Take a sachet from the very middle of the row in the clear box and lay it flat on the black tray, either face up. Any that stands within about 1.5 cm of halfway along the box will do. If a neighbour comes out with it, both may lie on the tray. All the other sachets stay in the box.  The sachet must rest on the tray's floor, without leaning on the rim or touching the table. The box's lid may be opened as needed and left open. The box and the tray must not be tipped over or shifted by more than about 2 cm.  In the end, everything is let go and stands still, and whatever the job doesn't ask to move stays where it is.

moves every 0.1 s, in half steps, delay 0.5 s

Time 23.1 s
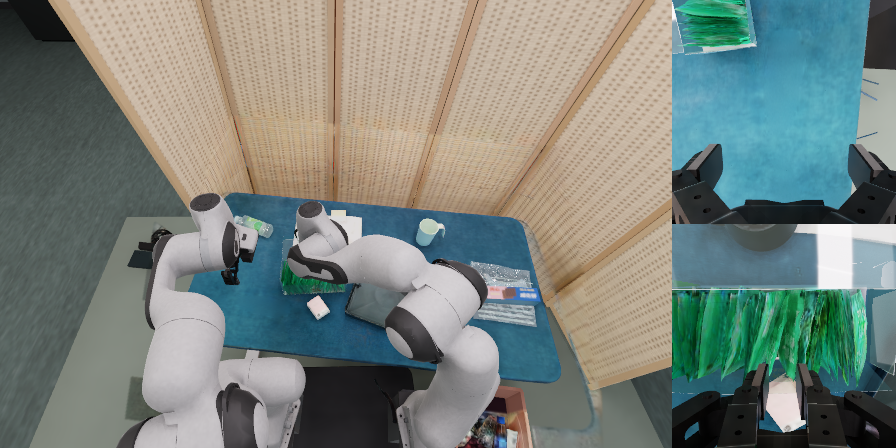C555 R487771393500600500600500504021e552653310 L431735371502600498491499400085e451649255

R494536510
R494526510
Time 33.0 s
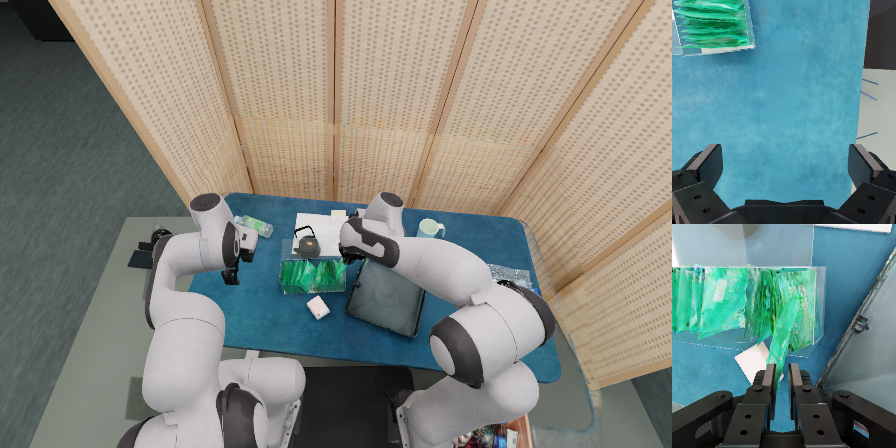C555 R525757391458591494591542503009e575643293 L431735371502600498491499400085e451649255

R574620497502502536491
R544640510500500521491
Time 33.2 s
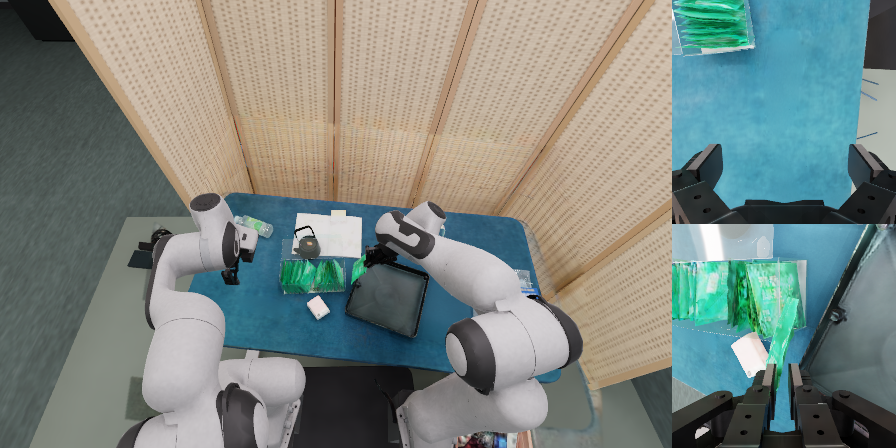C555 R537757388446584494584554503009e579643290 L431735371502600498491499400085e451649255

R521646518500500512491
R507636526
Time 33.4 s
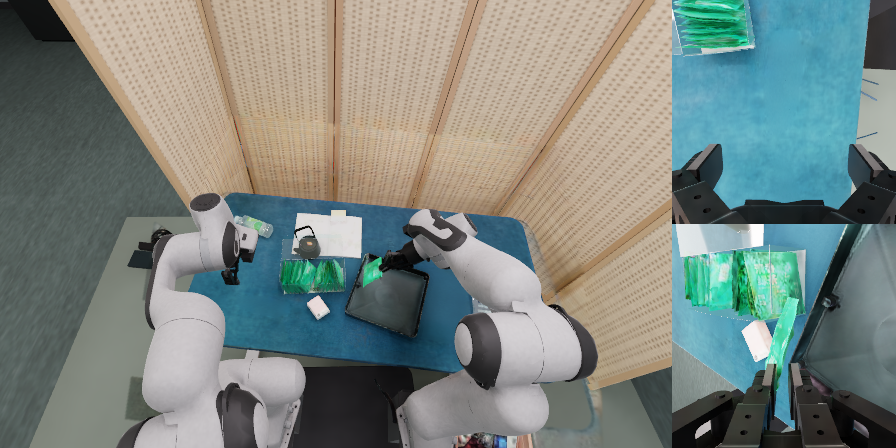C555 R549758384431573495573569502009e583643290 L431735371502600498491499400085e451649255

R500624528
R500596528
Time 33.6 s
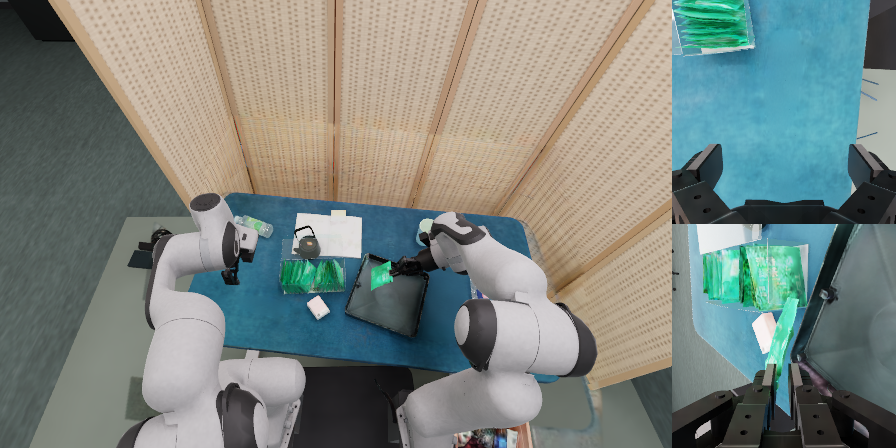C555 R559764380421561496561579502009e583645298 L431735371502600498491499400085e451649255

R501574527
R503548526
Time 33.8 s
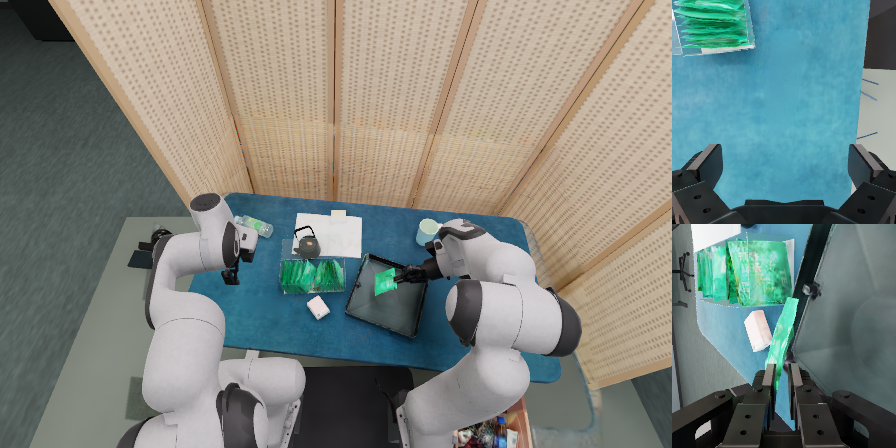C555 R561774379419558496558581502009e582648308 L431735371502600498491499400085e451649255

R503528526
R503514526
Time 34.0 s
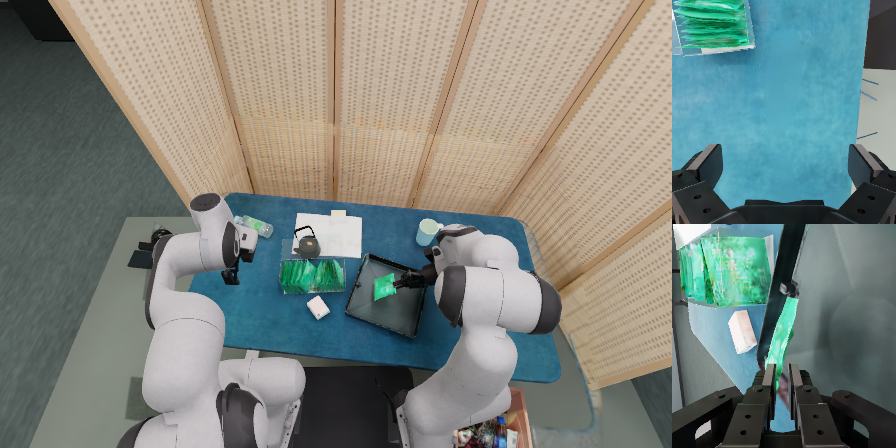C555 R561782379419558496558581501009e580651315 L431735371502600498491499400085e451649255

R502506524
R501504522
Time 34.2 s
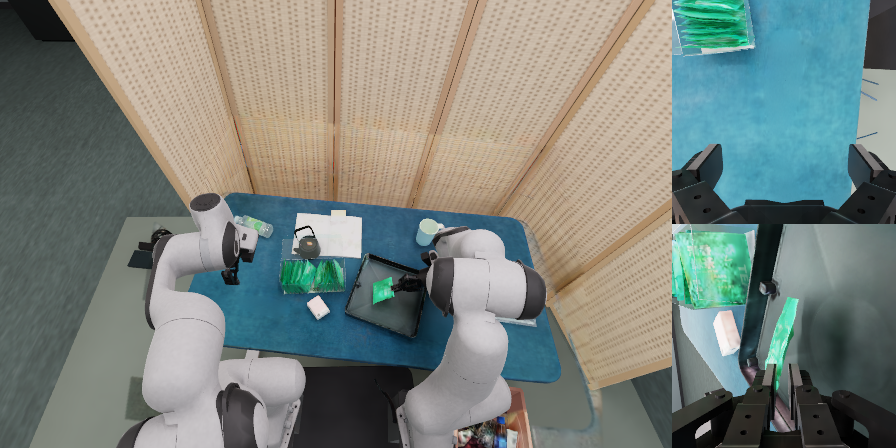C555 R561789379419558495558581501009e578654322 L431735371502600498491499400085e451649255

R500504521
R501504518
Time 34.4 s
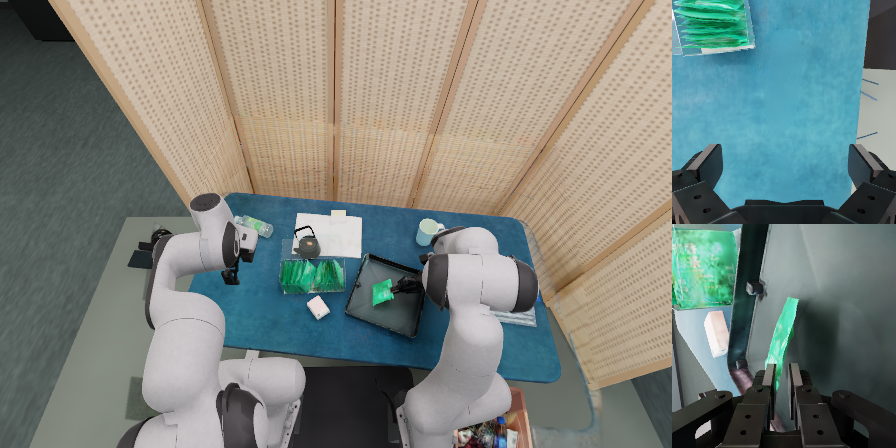C555 R561793379419558494558581502009e578657325 L431735371502600498491499400085e451649255

R502504515
R501504511
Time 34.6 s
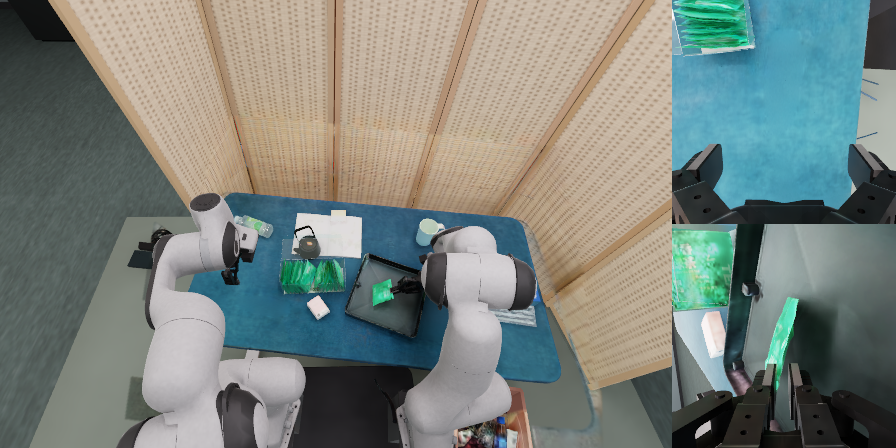C555 R561794380419558494558581502009e578657326 L431735371502600498491499400085e451649255

R501504506
hold
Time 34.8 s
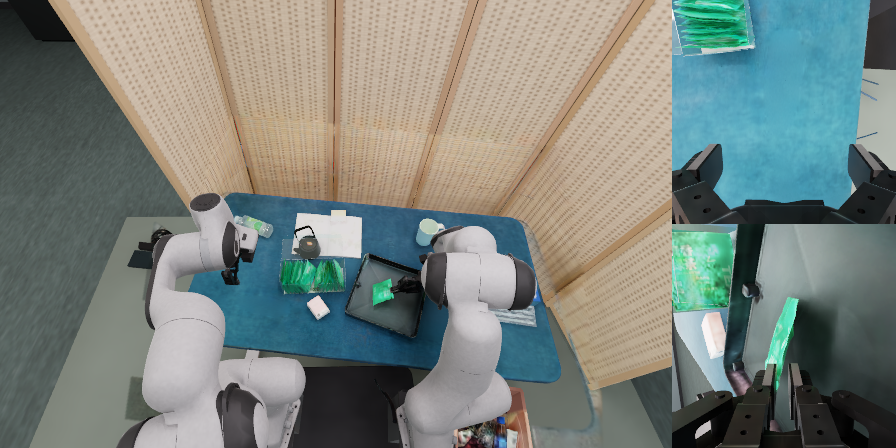C555 R561793380419558495558581502009e578657326 L431735371502600498491499400085e451649255

hold
hold
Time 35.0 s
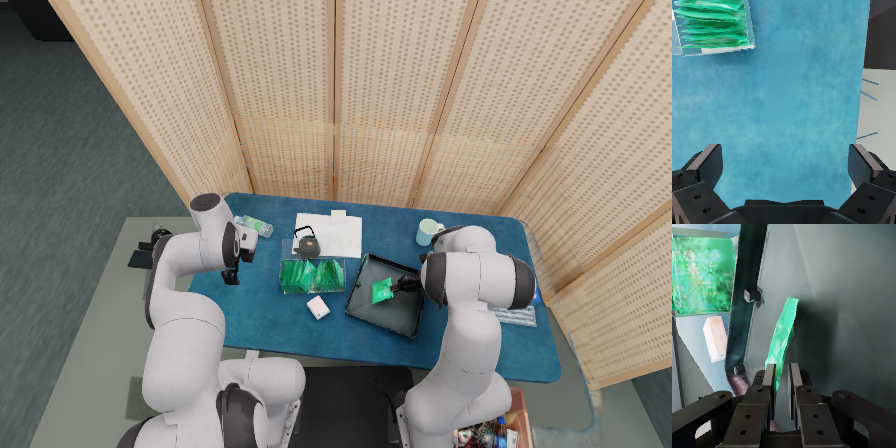C555 R561794382418557496557582502009e578658327 L431735371502600498491499400085e451649255

hold
hold
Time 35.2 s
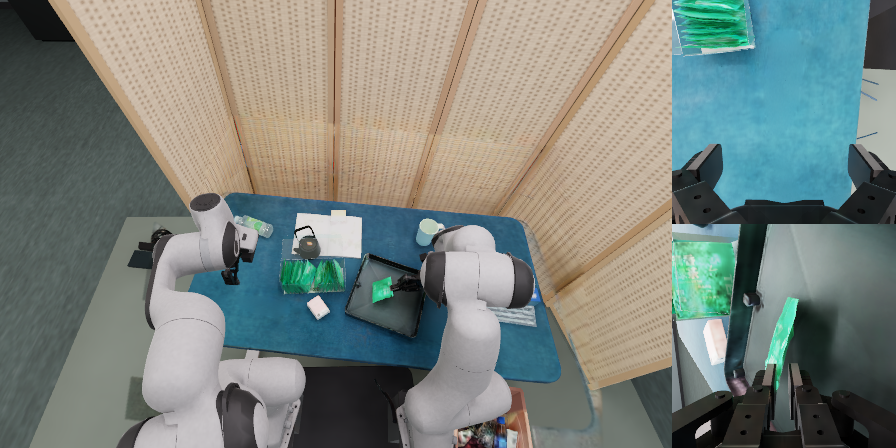C555 R561794382418557496557582502009e578658328 L431735371502600498491499400085e451649255

hold
hold
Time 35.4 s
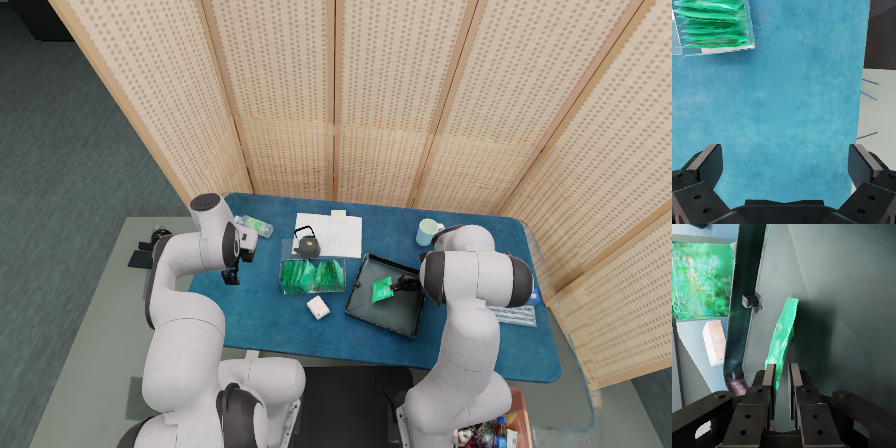C555 R561794382418557496557582502009e578659328 L431735371502600498491499400085e451649255

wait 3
R499496498500500500517
R501496497500500500517
R502494499500500500531
R503490498500500500523
R511480499500500500524
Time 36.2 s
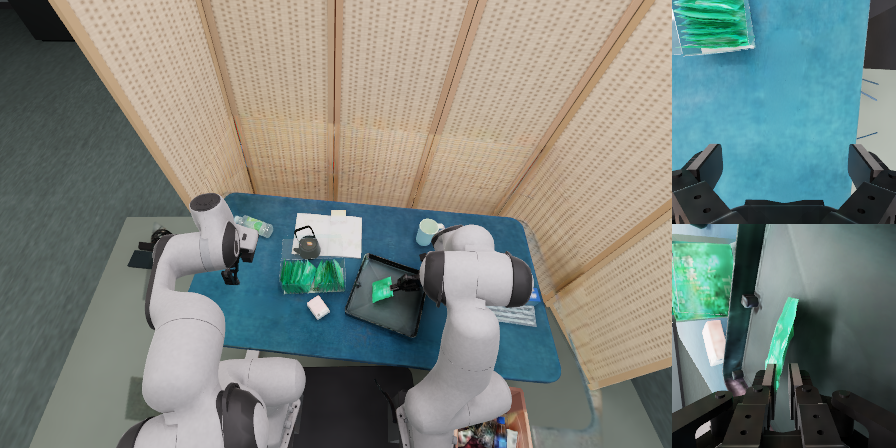C555 R561794382418557496557582502009e577659328 L431735371502600498491499400085e451649255

R518470499500500500516
R531448499499500498518
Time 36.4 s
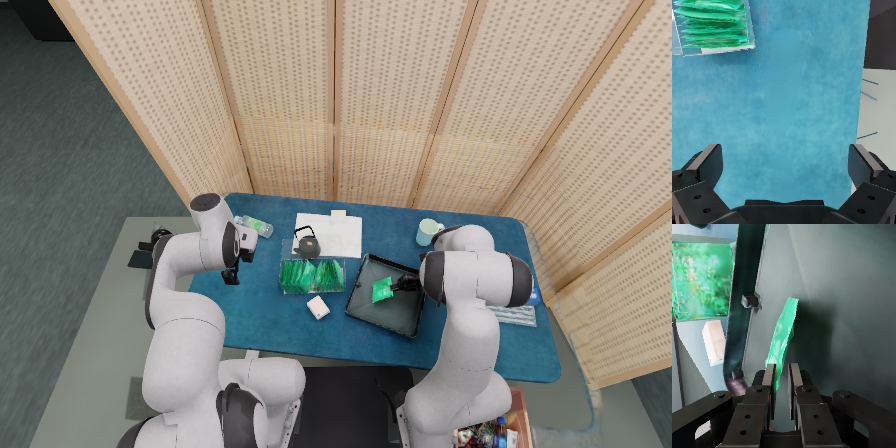C555 R561794382418557496557582502014e577659328 L431735371502600498491499400085e451649255

R545428498499498498511
R558406497498500497521
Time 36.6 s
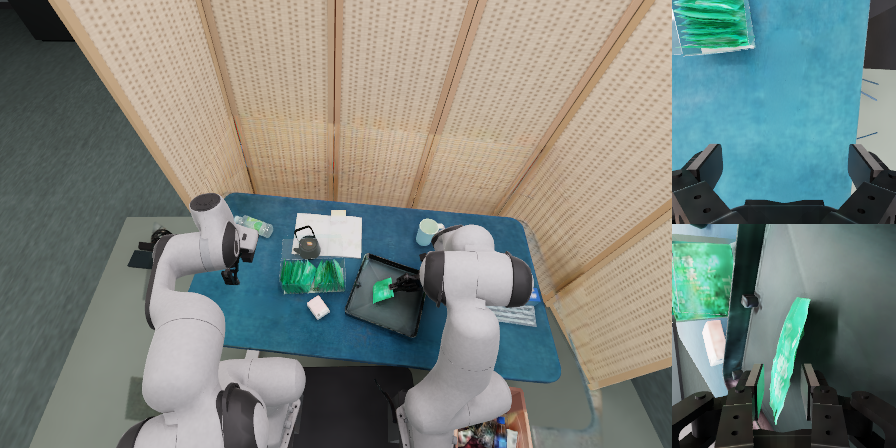C555 R561794382418557496557582502035e578659328 L431735371502600498491499400085e451649255

R567390497496500497512
R564392496496500497523
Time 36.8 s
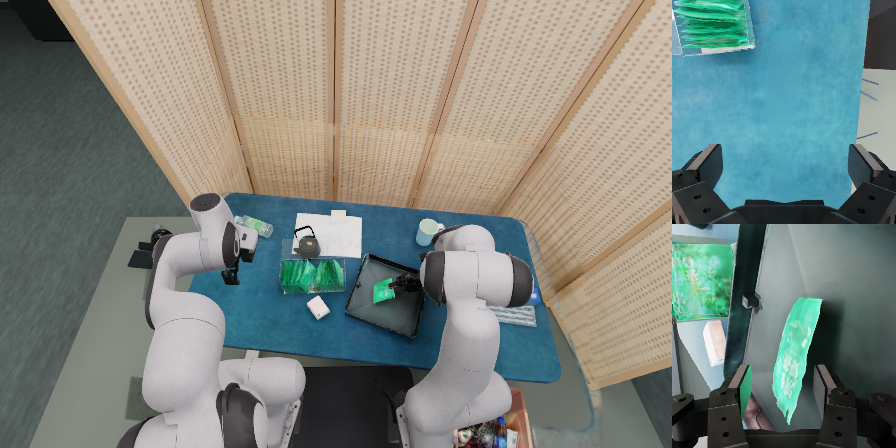C555 R562794383418557497557582502047e578659328 L431735371502600498491499400085e451649255

R559398495495500498515
R542426493495502498512
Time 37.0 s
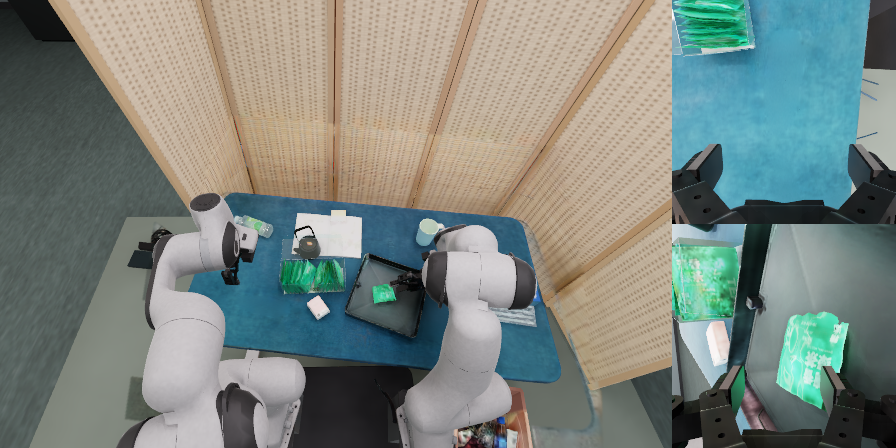C555 R563791383418557497557582503057e579657326 L431735371502600498491499400085e451649255

R527450492495500498506
R513474490494500497500
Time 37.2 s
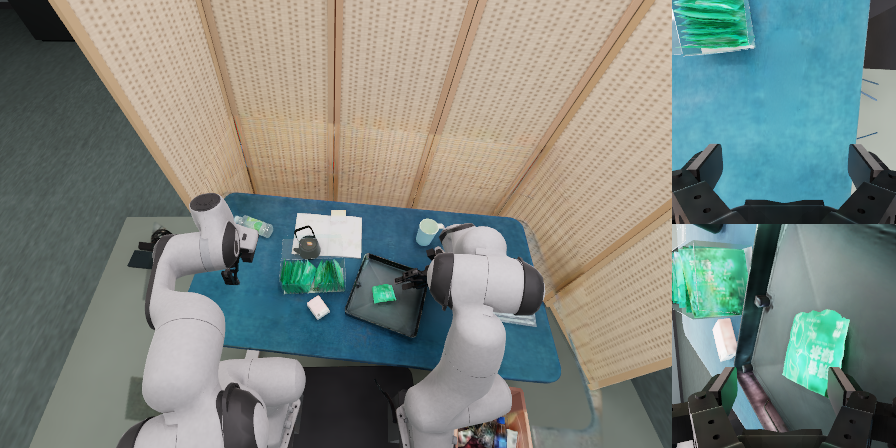C555 R569784384418557497557582504070e581654321 L431735371502600498491499400085e451649255

R505488488494498497500
R503496489494498497500
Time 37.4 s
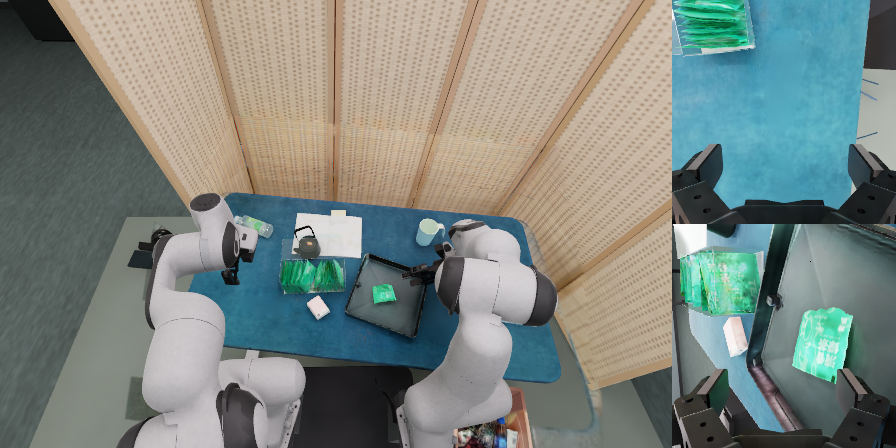C555 R573776384418557497557582504079e583652317 L431735371502600498491499400085e451649255

R501496490494498497500
R501496490494500497500
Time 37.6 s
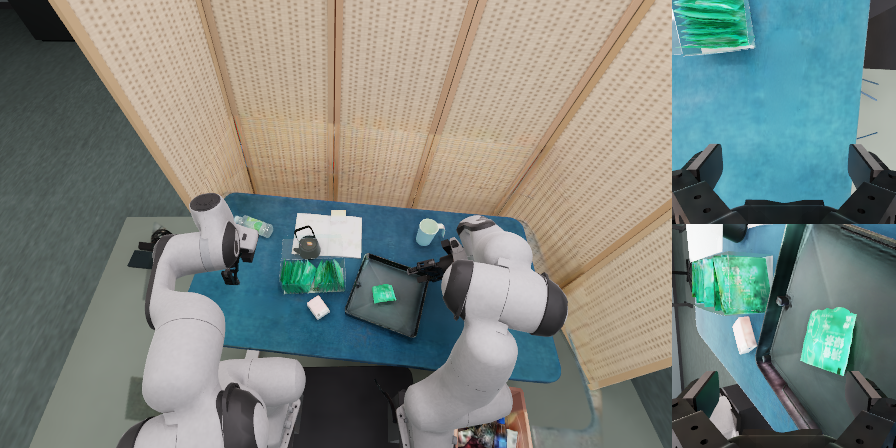C555 R576772384418557498556582504085e584650314 L431735371502600498491499400085e451649255

R501496490494500497500
R502496492495500498500
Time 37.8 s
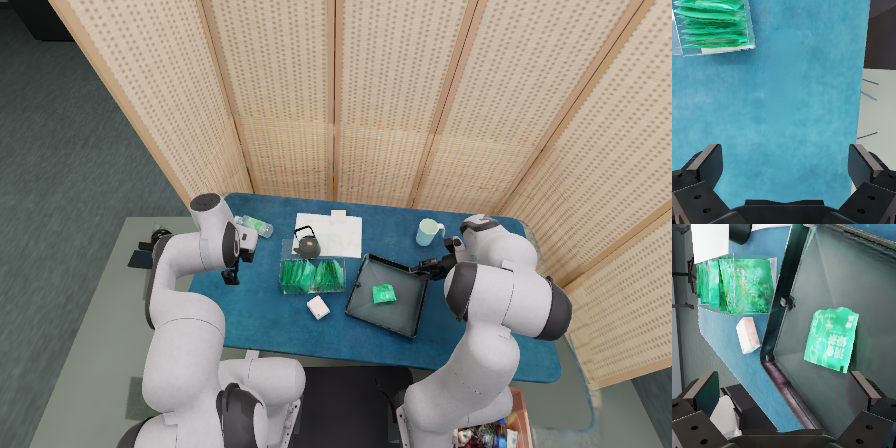C555 R576770384418557498556582504085e585650312 L431735371502600498491499400085e451649255

R502496495
R501496497
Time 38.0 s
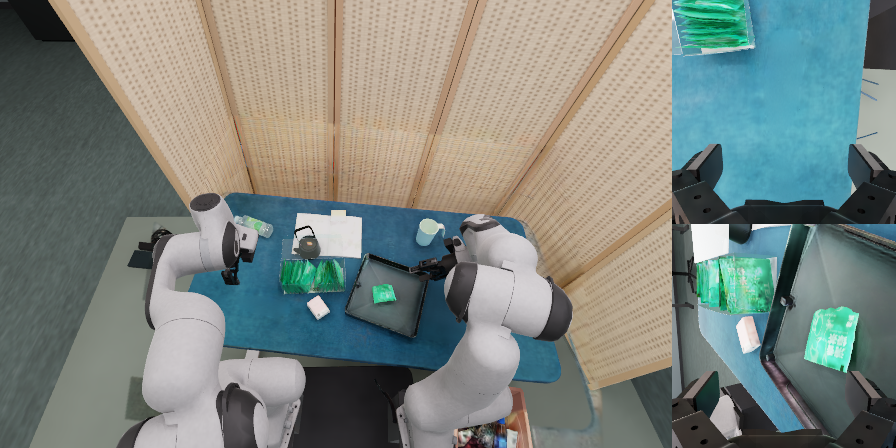C555 R576770384418556498556582505085e585650312 L431735371502600498491499400085e451649255

hold
hold
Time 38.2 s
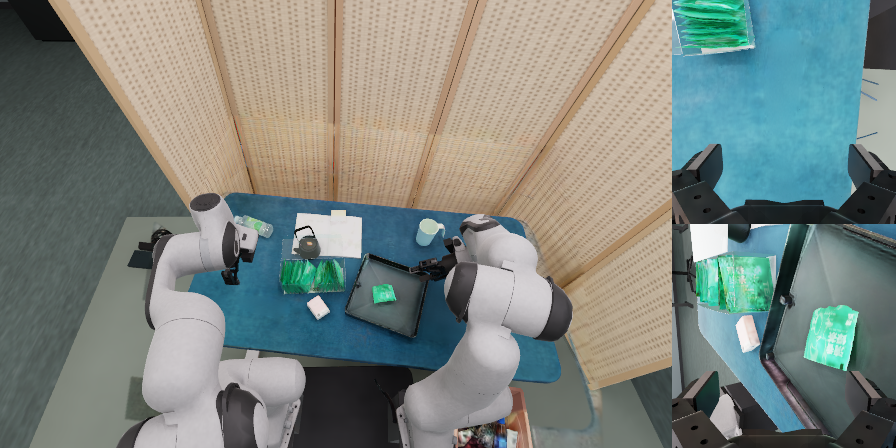C555 R577770384418557497557582504085e585650312 L431735371502600498491499400085e451649255

hold
hold
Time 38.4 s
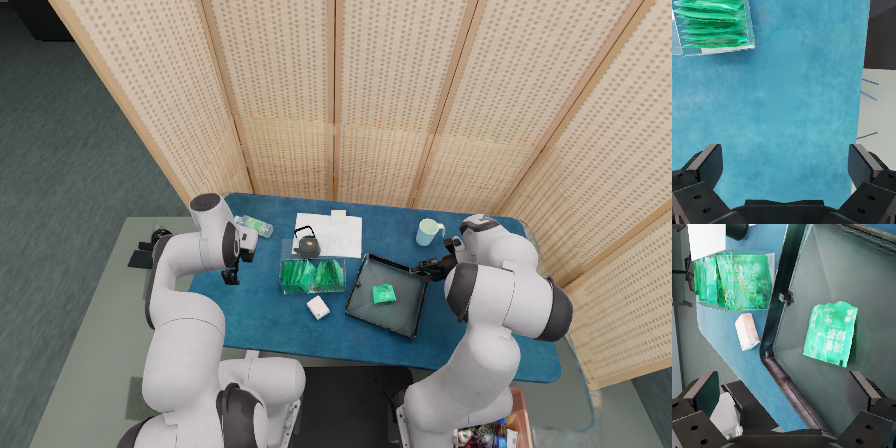C555 R577770383418557496557582503085e585649312 L431735371502600498491499400085e451649255

hold
hold
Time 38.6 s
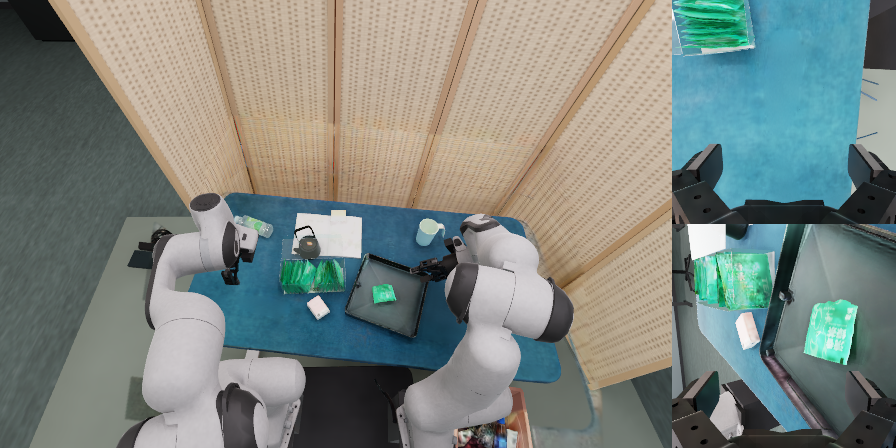C555 R577770383418557496557582502085e585649312 L431735371502600498491499400085e451649255

hold
hold
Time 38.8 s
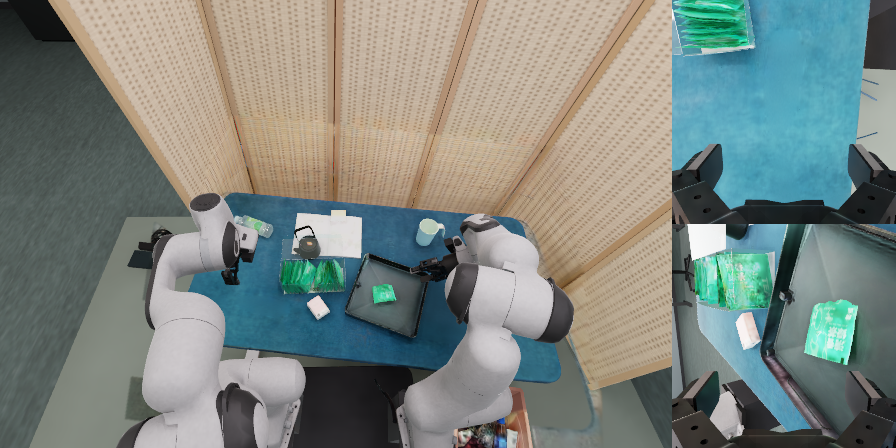C555 R577770383418557496557582502085e585649312 L431735371502600498491499400085e451649255

hold
hold
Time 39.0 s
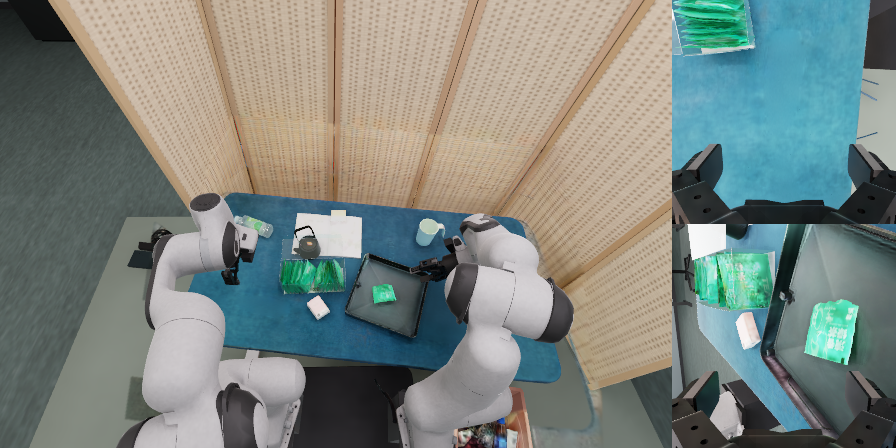C555 R577770383418557496557582502085e585649312 L431735371502600498491499400085e451649255

hold
hold
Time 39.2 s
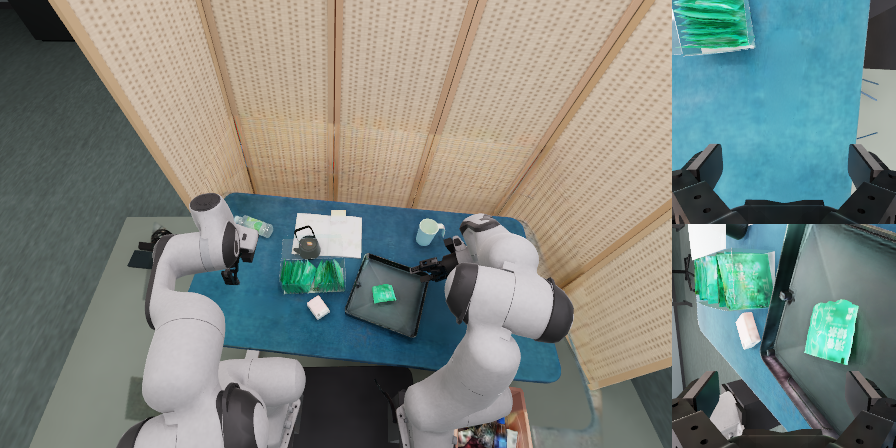C555 R577770383418557496557582502085e585649312 L431735371502600498491499400085e451649255

hold
hold
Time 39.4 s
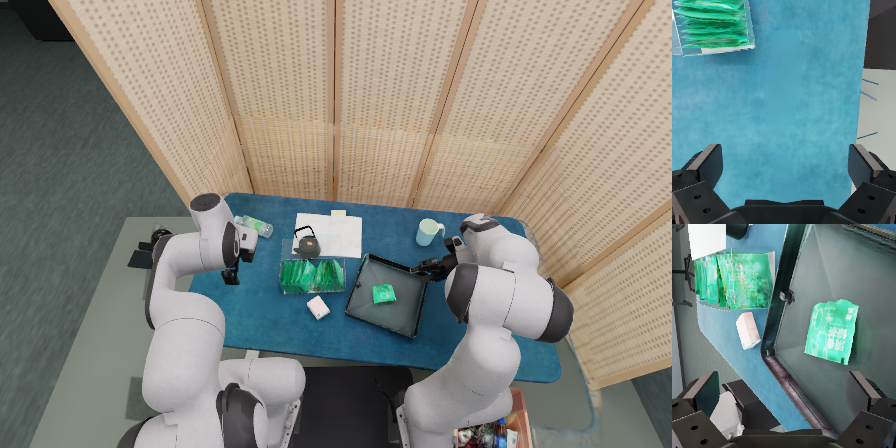C555 R577770383418557496557582502085e585649312 L431735371502600498491499400085e451649255

hold
hold
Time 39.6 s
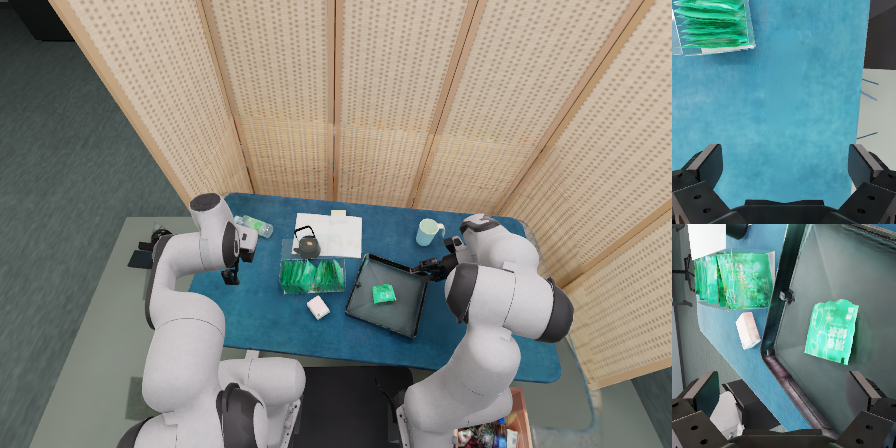C555 R577770383418557496557582502085e585649312 L431735371502600498491499400085e451649255

done
